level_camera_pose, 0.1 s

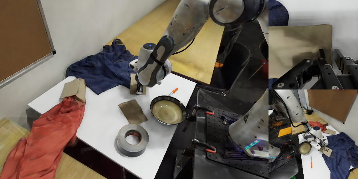R 88 711 726, -5 99 12, -1 12 -99, 24. Camera 731, 6 69 72, 100 -9 0
R522678431495599512499512401024

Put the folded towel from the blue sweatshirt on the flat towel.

R522679432495599512500512401021
